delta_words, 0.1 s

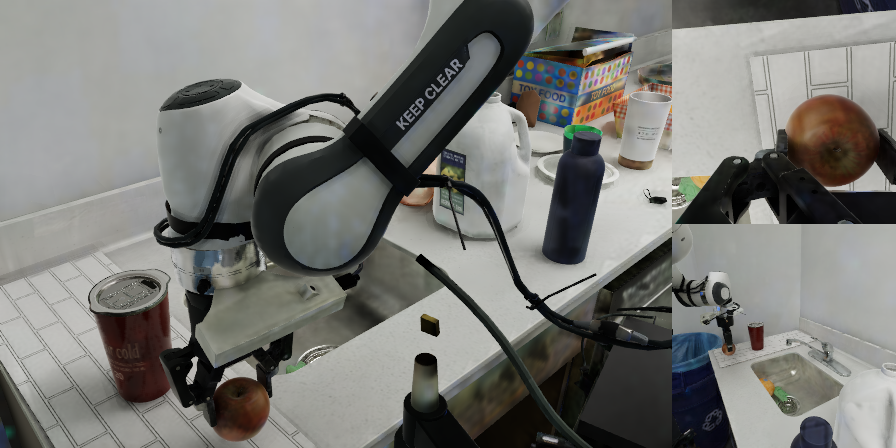R -106 484 490, 2 100 -1, -81 1 -59, 64. Camera 550, 0 47 88, 100 0 0

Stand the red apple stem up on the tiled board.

R left 11 down 22 near 3 cw 1 close 40
